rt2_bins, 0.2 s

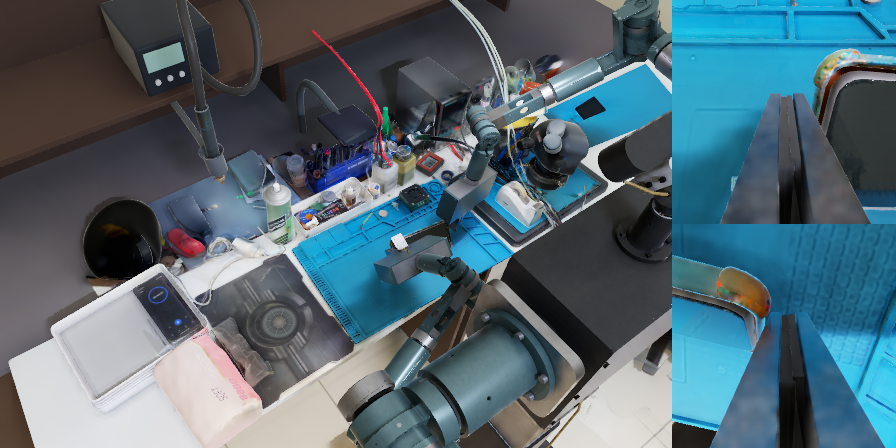R 419 -164 70, 2 10 -99, 15 -98 -10, 0. L 431 26 73, 71 -7 -71, -6 -100 4, 0. Camera -135 565 1146, 52 -35 -78, -55 -83 0

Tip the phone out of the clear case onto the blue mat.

0 120 116 131 127 104 113 255 133 115 131 126 90 113 255
